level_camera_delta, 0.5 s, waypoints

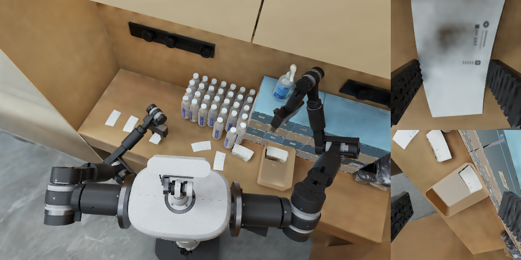R 407 987 553, -1 100 -4, 78 3 62, 80. L -213 1311 663, -1 100 -1, 85 0 -53, 59. Camera 1346, 1 88 47, 100 -1 0

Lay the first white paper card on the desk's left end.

R502501499 L434493547501477499489
